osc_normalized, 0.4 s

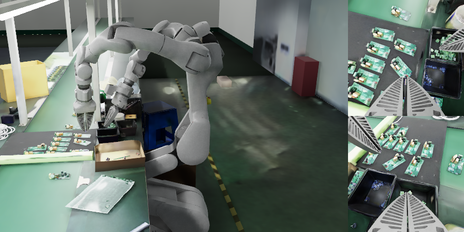R 192 -170 57, 48 27 -84, 41 -91 -6, 0. L 278 -33 91, 9 -25 -97, -94 -33 0, 7. Base. Camera -57 1752 802, -5 -94 -34, -100 6 0

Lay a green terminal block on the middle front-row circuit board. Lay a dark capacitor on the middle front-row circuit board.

[-0.004, 0.004, -0.047, -0.009, 0.006, 0.009, 1.00, 0.041, -0.066, -0.256, -0.006, 0.008, -0.043, 0.95, 0.000, 0.000, 0.000]
